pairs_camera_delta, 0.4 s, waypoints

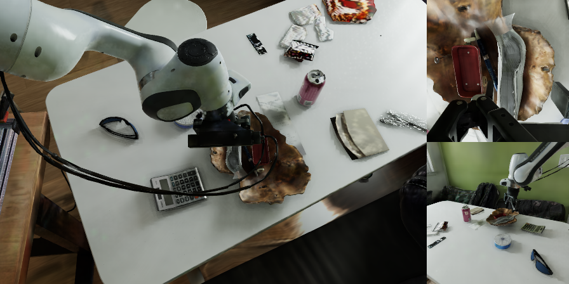R 37 -5 851, 19 45 87, -98 5 19, 68. Camera 897, 0 -45 -89

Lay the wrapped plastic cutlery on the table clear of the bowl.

position x=+25 y=+39 z=+77 rotation rx=+0.1 ry=-0.5 rz=-1.9 grip=-1
